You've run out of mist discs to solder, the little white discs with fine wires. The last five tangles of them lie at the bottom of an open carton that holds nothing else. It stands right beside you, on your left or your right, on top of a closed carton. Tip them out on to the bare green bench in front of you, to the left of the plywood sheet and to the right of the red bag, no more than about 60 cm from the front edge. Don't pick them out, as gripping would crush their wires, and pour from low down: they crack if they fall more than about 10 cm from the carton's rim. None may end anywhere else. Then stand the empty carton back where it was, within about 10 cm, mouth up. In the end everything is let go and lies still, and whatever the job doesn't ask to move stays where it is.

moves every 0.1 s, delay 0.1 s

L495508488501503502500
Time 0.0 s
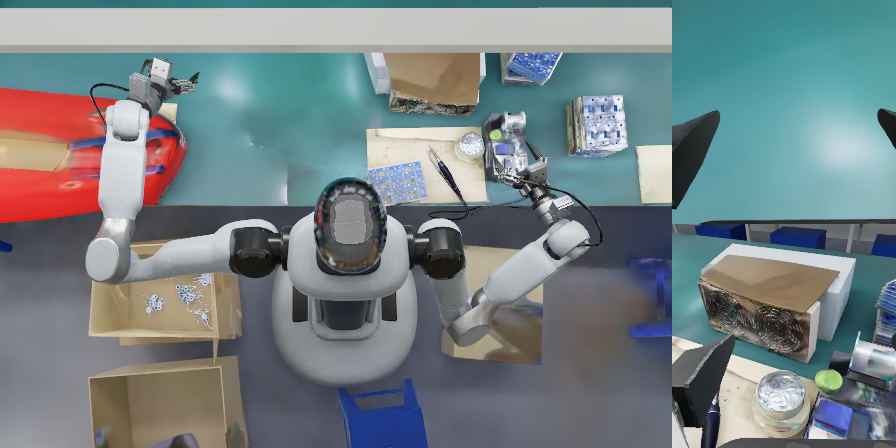C582 R622844349462526589592500539099e591866229 L395849410527559576593504463098e372811261

L489515477502507504500
L490515480501506502500
L490509478501504503500
L489508471501505504500
L491509468501506504500e509508474
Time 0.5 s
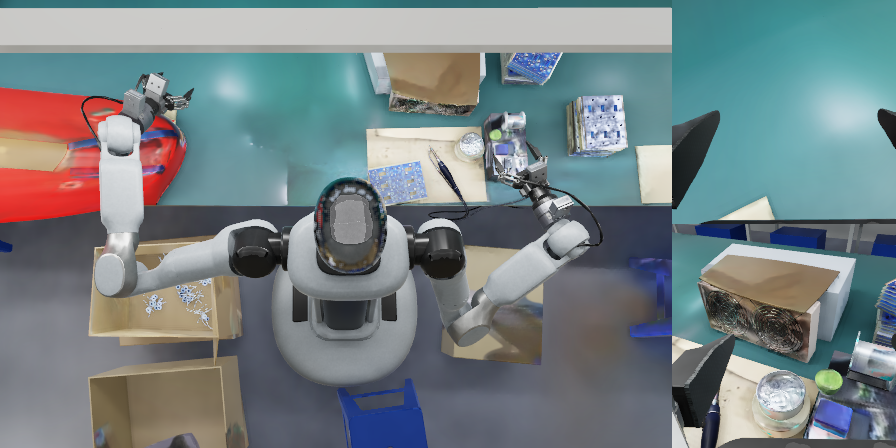C582 R622844349462526589592500539099e591866229 L390855398532559574588511454098e375819253

L491505468501506505500e509503475
L492504465499505505500
L493503466499504504500
L495500467499505505500
L495500465499504505500
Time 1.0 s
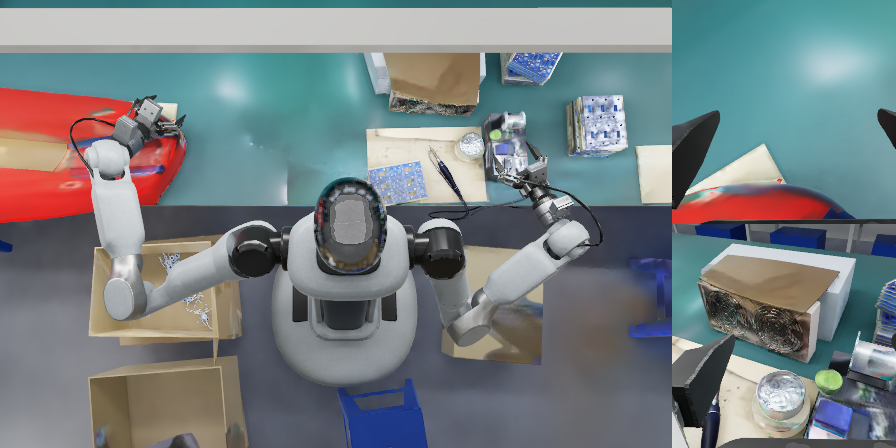C582 R622844349462526589592500539099e591866229 L385858380533563570582518445098e380823240

L494498466499504505500
L495499466498504505500
L495497466498504505500
L495498466498504505500
L495498466498503506494
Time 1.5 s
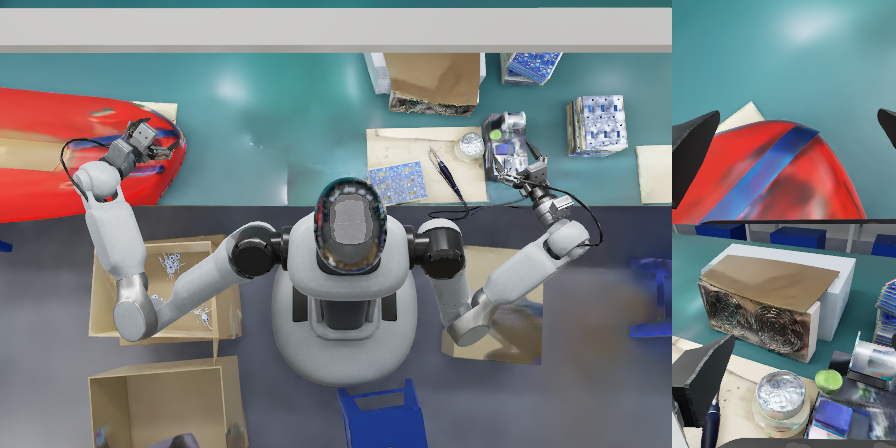C582 R622844349462526589592500539099e591866229 L380857361532568566575524439098e387824228

L495498465498503506494
L496498466497504505495e512489478
L495499466497503505500e511484478
L495500465497503506500
L495500464496504506500
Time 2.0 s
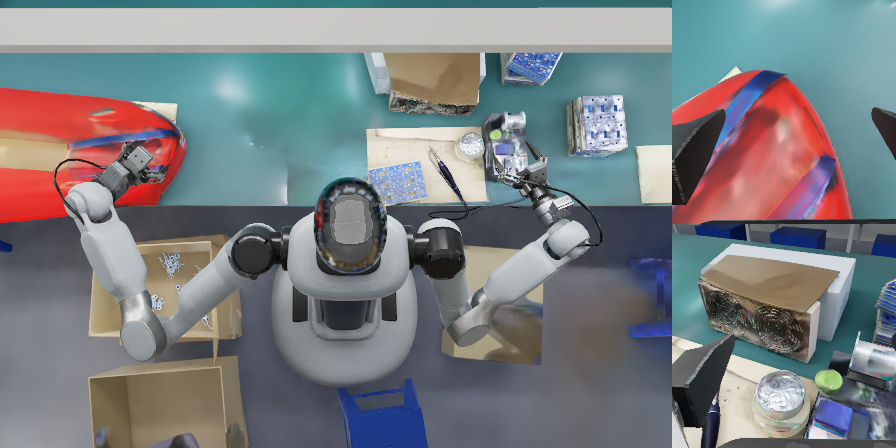C582 R622844349462526589592500539099e591866229 L377857342528574561569528433093e394819217

L495501466496504506500
L494502466496504506500e513475479
L494503465496504506500e514467478
L493507465495504506494
L493509466495504506494
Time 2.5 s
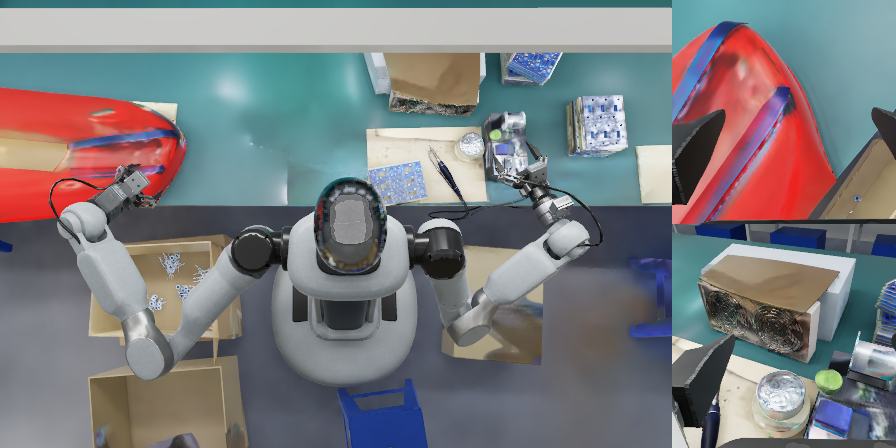C582 R622844349462526589592500539099e591866229 L373859325524581553560530426090e400810208

L493509467495505506500e513472485
L492512468495505506500e511464487
L491517467493505506500
L490518469493505506500
L490521472494506505500e505478496
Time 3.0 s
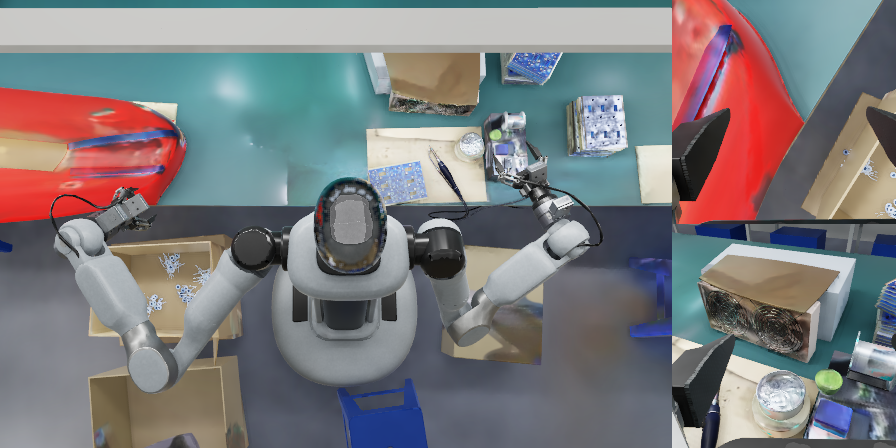C582 R622844349462526589592500539099e591866229 L368865310519588544550530419087e405801203

L489524473494506505500e502477498
L489525472493506505500
L490526477493506505495
L489529480493506505495
L490529483493507504500
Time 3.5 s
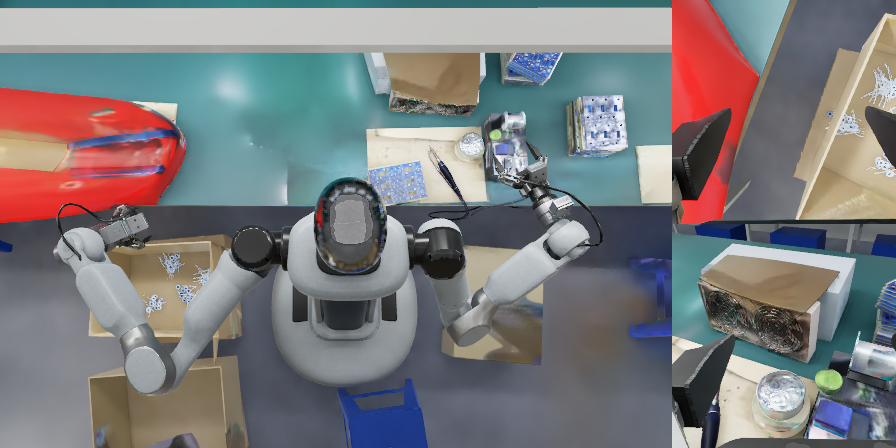C582 R622844349462526589592500539099e591866229 L362878298514594531537524410084e405796203

L489530485493507504500
L489532487493507505500
L490532488493506504500
L490532492494506504500
L489534494493507504500
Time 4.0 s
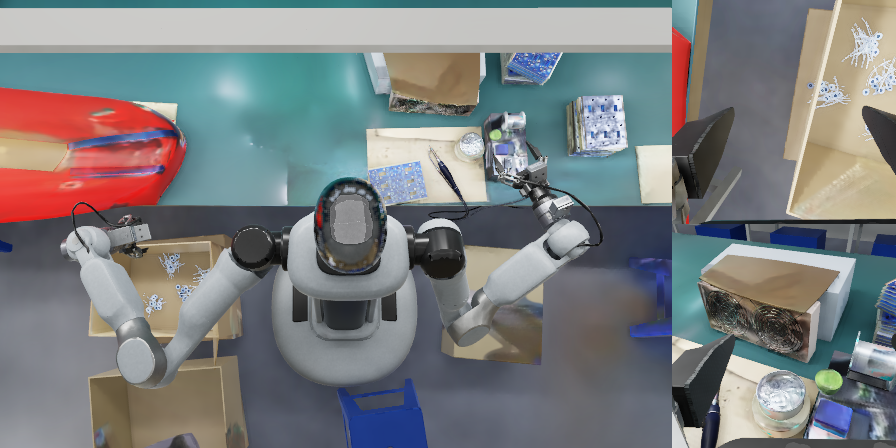C582 R622844349462526589592500539099e591866229 L356894292508598518523516404083e400797207

L491534494493507503500
L491532497494506503500e486512513
L491529498494505503500e487512512
L493523501495504503500
L494519500496503503500
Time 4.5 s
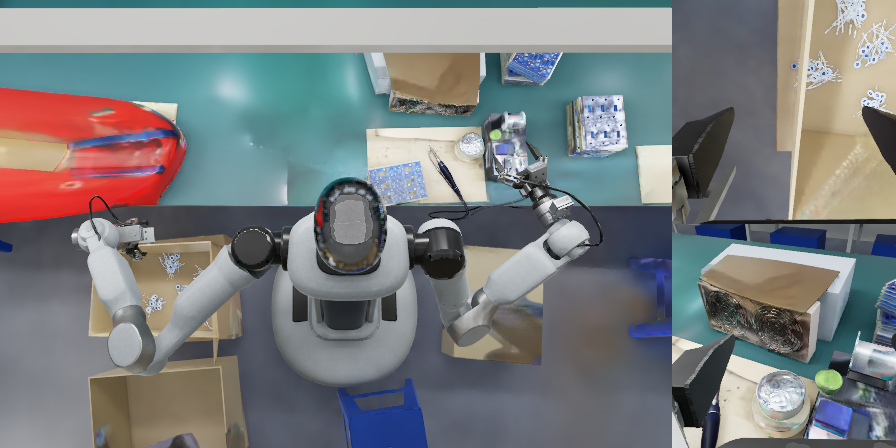C582 R622844349462526589592500539099e591866229 L352910290503600506512506401083e393801213

L495515499497503502500
L496512500498502501500
L496510500498502501500
L497509500
L497507501499501501500
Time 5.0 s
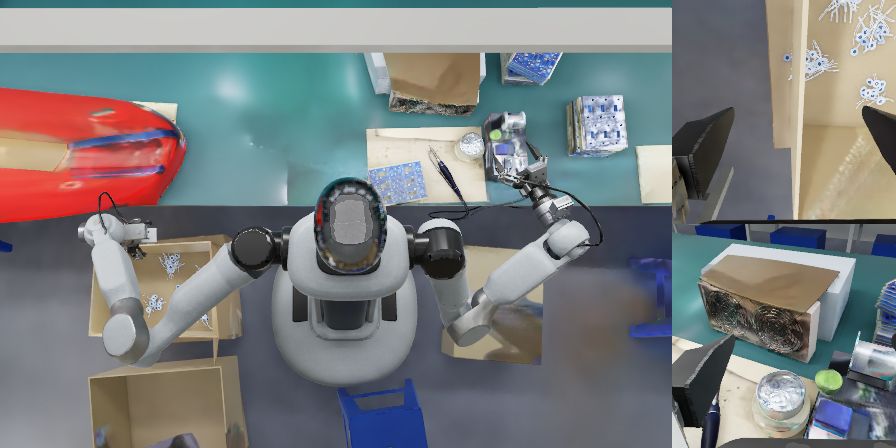C582 R622844349462526589592500539099e591866229 L350916290501600502507502400083e390802218

L497507500498501501500
L497507501
L497507501499501501500
L498504500
hold
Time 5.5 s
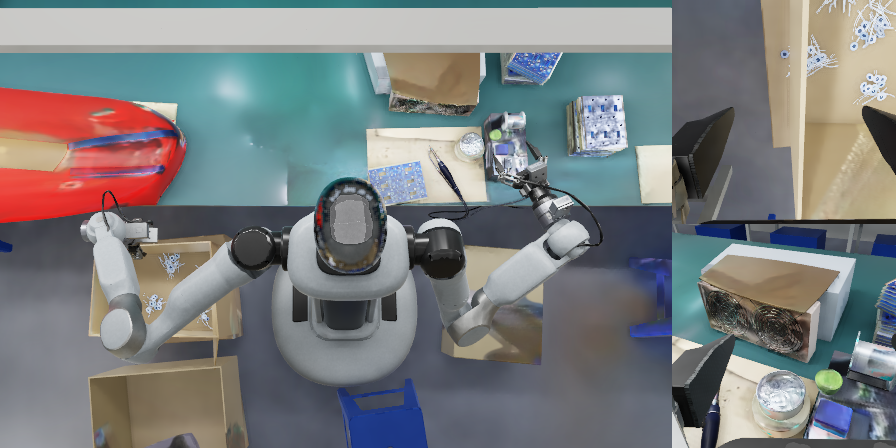C582 R622844349462526589592500539099e591866229 L349919290499600500506500400083e388802220

hold
hold
L500515499
L500530497
L500531494
L499529496499500500467
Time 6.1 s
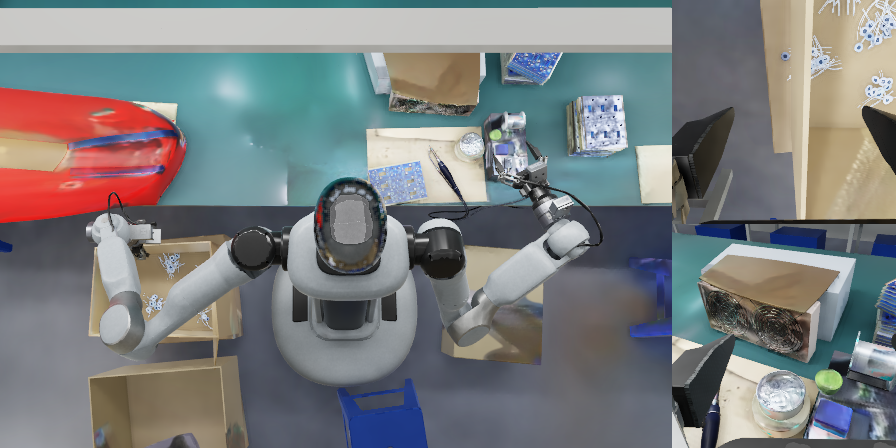C582 R622844349462526589592500539099e591866229 L349929290499600500505500400078e386804223

L499527498500500500467
L499524497500500500477
L498519496499500500493
L499515499
L498509499
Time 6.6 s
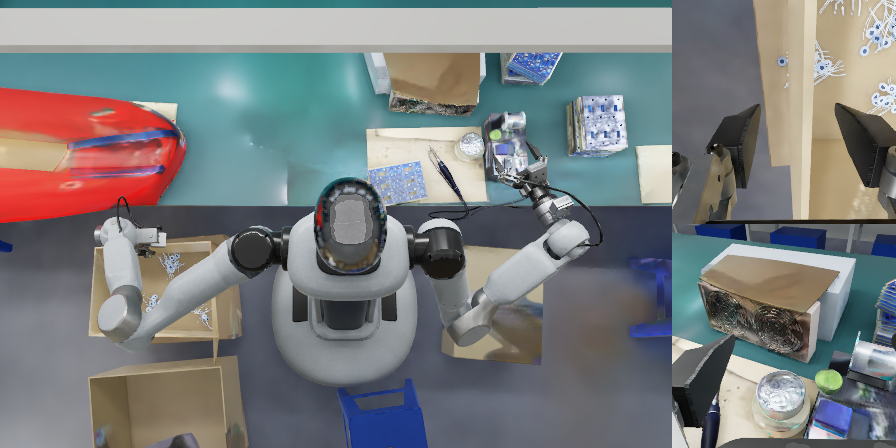C582 R622844349462526589592500539099e591866229 L350939289500600500505500400050e383807227

L499507499500499500480
L499508499500499500480
L499508500500500500486
L499507499
L499507499
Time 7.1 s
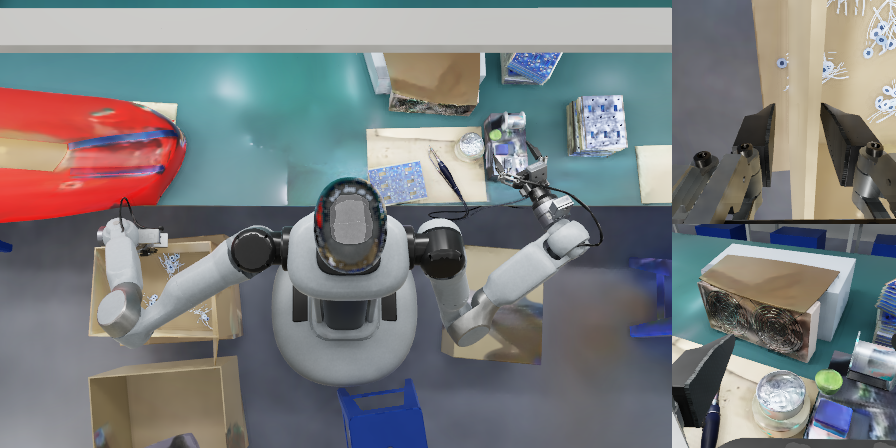C582 R622844349462526589592500539099e591866229 L349943289500600500505500400030e382808229

L499508499
L499505500
L499502500500500500470
L499501500500500500470
L499500500500500500481
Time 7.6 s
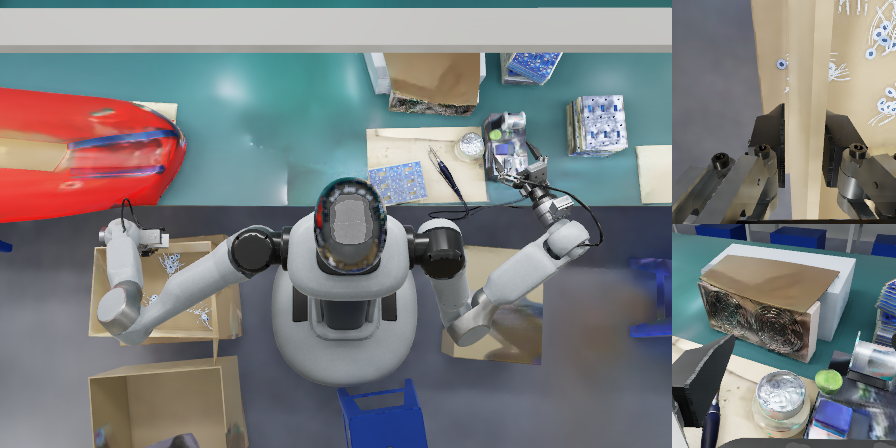C582 R622844349462526589592500539099e591866229 L349945289500600500505500400005e382809230

hold
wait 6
L499491499
L499482499
L501472498501498500496
L502465497502497500496
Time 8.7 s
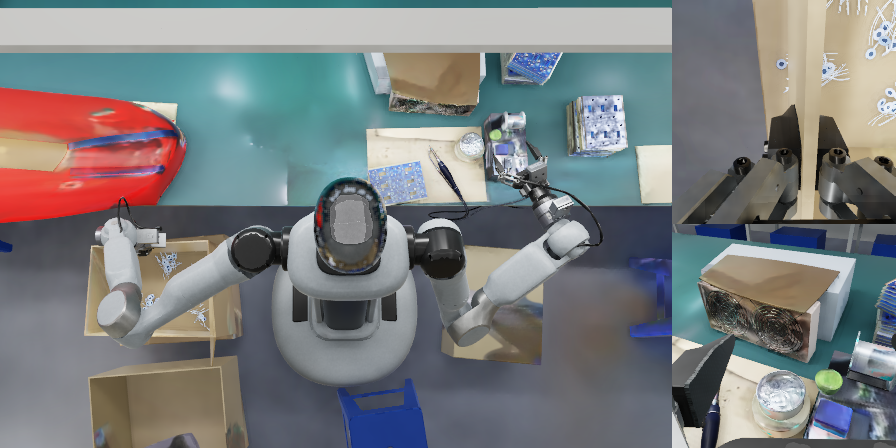C582 R622844349462526589592500539099e591866229 L348936289499600501507501400005e386806224

L500456495503495500496
L498450493504494500496
L497447489505492501496
L496446487506491501496
L496446485507491501496
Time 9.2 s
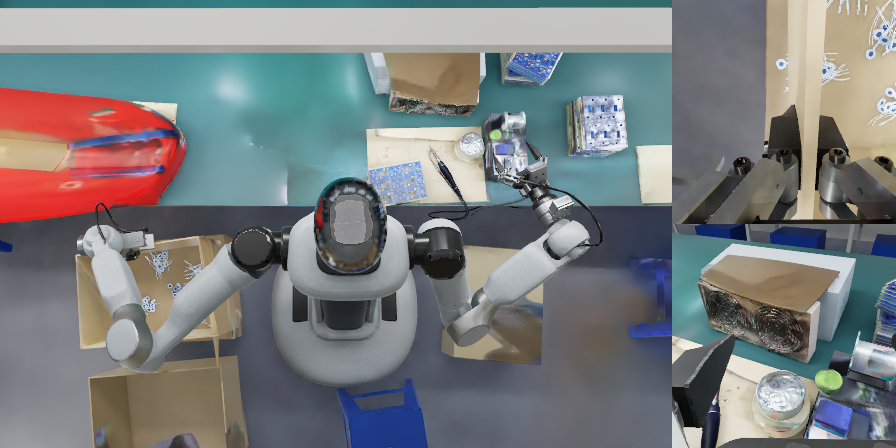C582 R622844349462526589592500539099e591866229 L346913284499600508519508402005e396801211

L494446483507491502496
L495447479507490502496
L496449477507490502496
L495450476506491502496e537500478
L495450474506492503496e536501481
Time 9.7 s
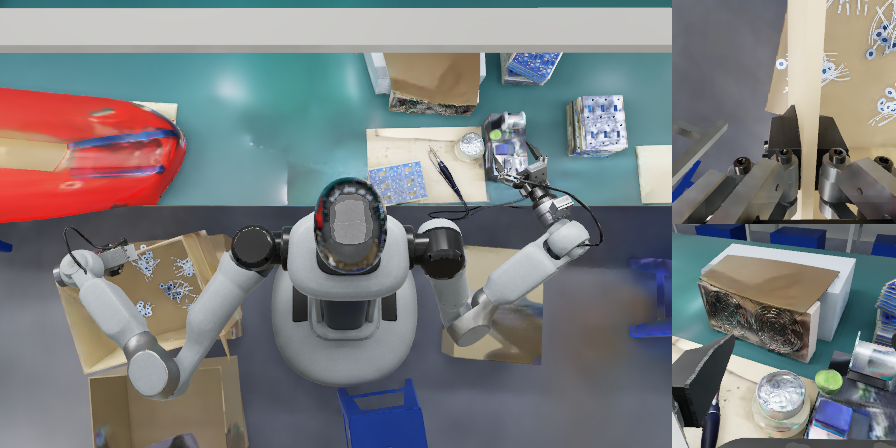C582 R622844349462526589592500539099e591866229 L343886273494598519535520409005e413795198

L495449475508492504496
L496449475508492504496
L497449474507492504496
L497449474507493504496
L496448476507494505496
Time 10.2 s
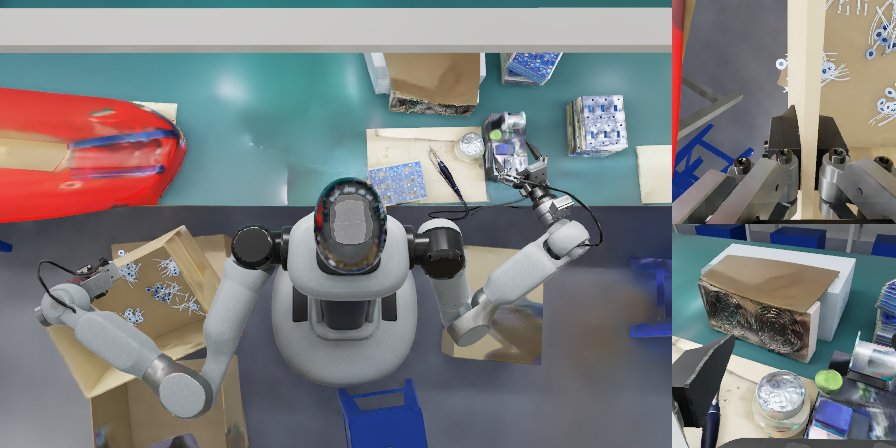C582 R622844349462526589592500539099e591866229 L341860260485594532545535418005e429792190

L496447477508494505496
L497444481509494505496e525500495
L497443483510495506496e522503495
L497442491511496508496
L498442495511497508496
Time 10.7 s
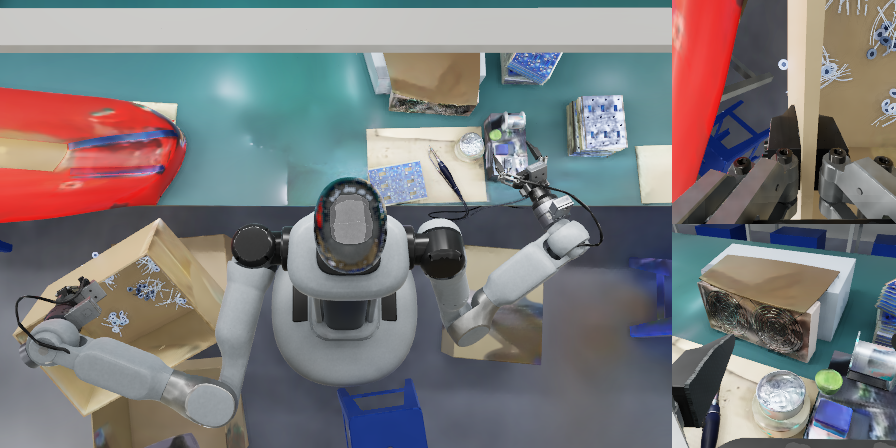C582 R622844349462526589592500539099e591866229 L340829252473584547547554430005e442790187

L500441500512498508496
L501441503513499508496e509510498
L502441508513500508496e505514498
L502441512514501509496
L504442517515502509496
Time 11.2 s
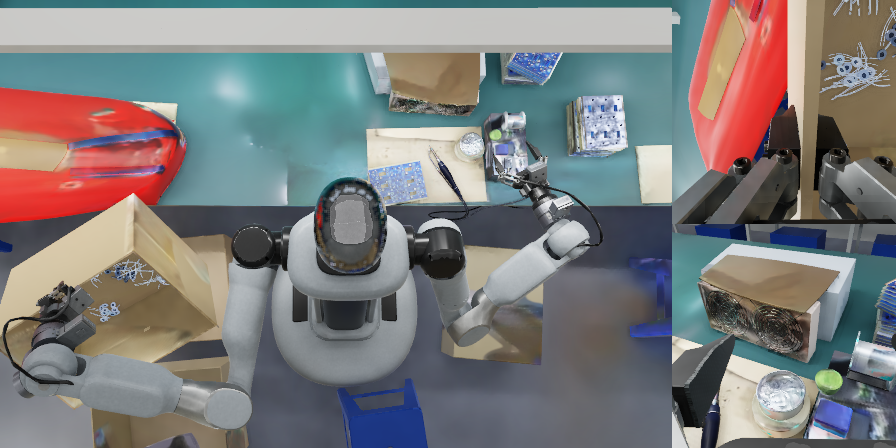C582 R622844349462526589592500539099e591866229 L342803256464570562540571442005e446791186

L505443519515502509496
L508445524516504509496
L509447527516506509496
L510456528515506508496e492517500
L511463528514507507496e490519501
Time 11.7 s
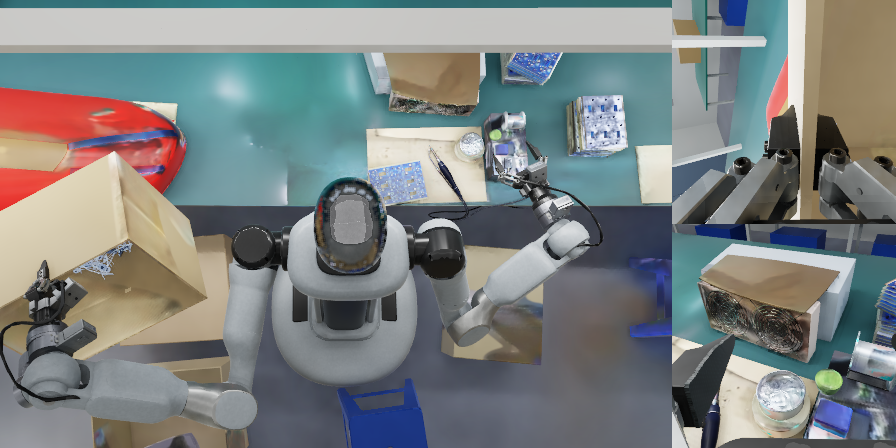C582 R622844349462526589592500539099e591866229 L346777268463544581524590462005e445795186

L510473522511506505496
L508479517509505504496
L505488509505502502496
L503492504503501501496
L501494501
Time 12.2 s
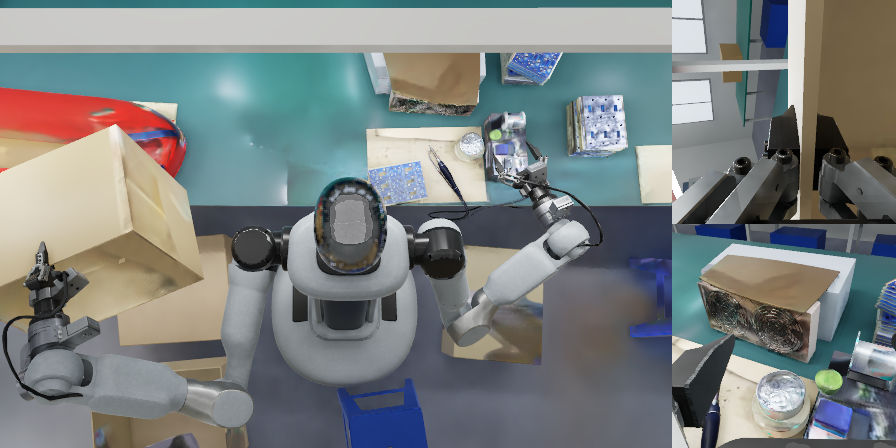C582 R622844349462526589592500539099e591866229 L349772274466536587519593469005e443800186

L501494501
L501494501
L501494501
L500496501
L500498500
hold
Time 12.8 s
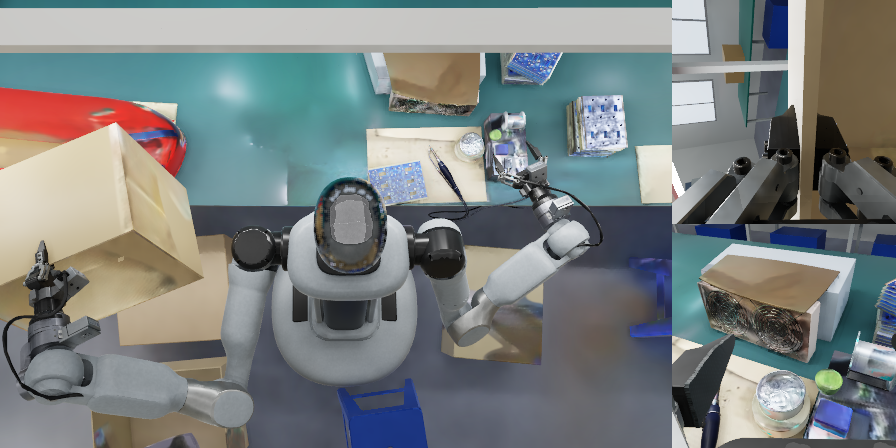C582 R622844349462526589592500539099e591866229 L349771274466535587518594470005e443801186

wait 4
L504494508504502501496
L508488516507505502496
L513485525509508504496
L515486529509509504496
L518489531510510504496
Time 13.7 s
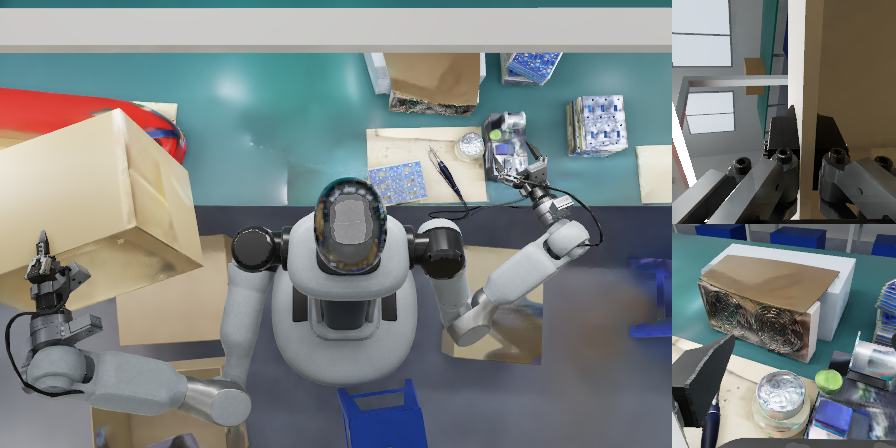C582 R622844349462526589592500539099e591866229 L353765282472522593513597481005e439806187

L519491533510511503496e477532509
L520495533509511502496e475535511
L521497533508510502496
L520498531508509502496
L522500532507510501496e480529514
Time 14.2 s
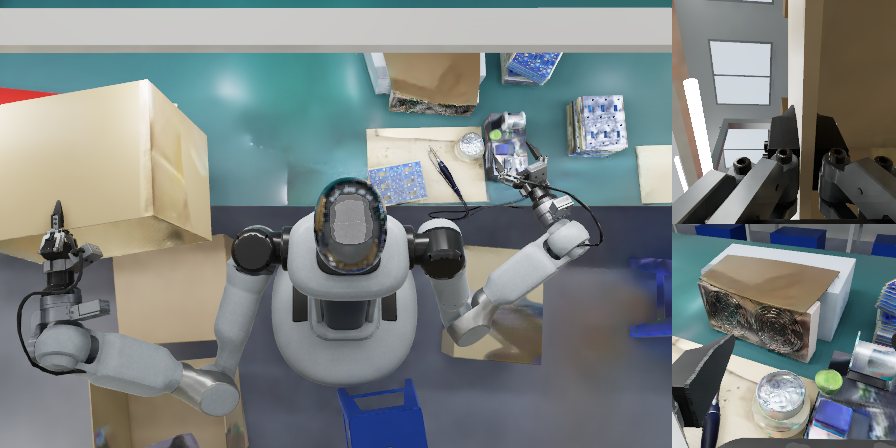C582 R622844349462526589592500539099e591866229 L363761297489505599507600496005e430819192

L523501532506510501496e478530517
L523502531506509501496
L523502530505508501496
L525503531505508501496
L525504531504508500496e480527522
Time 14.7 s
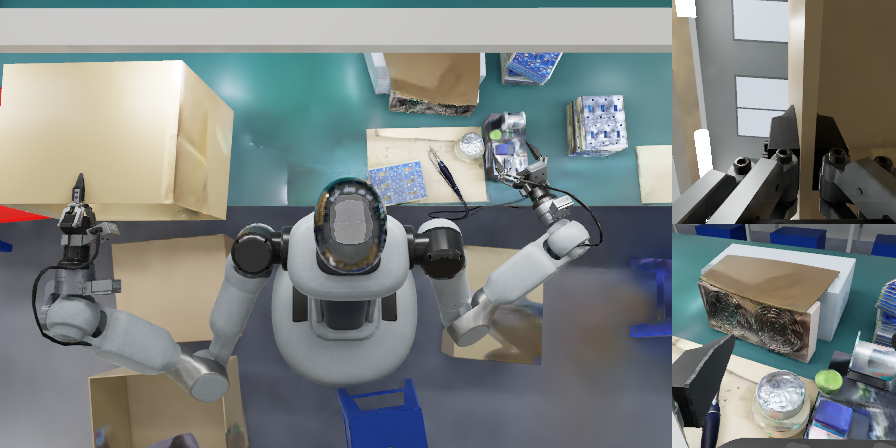C582 R622844349462526589592500539099e591866229 L375762311503494600506600506005e423831199

L525504530504508500496e478529525
L526503530504508501496
L525503529503507500496
L526504529502507500496
L526505529502507500496e485518521
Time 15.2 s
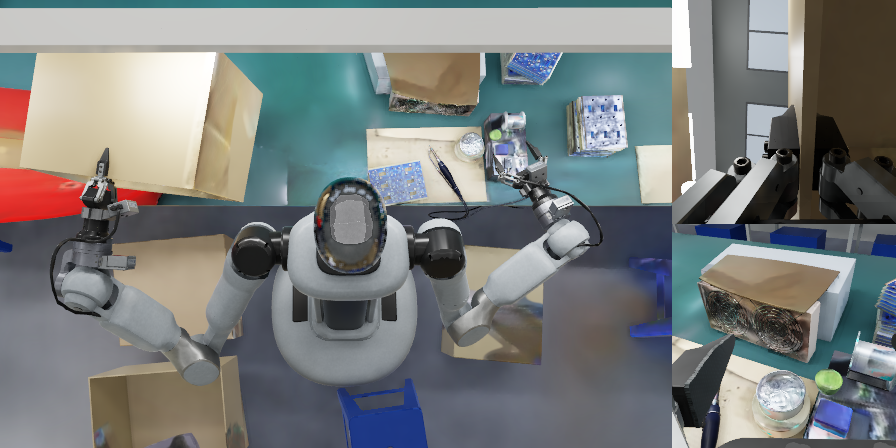C582 R622844349462526589592500539099e591866229 L388764327516488598509599511005e415841209

L526505529502506500496e485519523
L527504528502506501496
L528505528502506501496
L527506528501506500496
L527507528501505500496
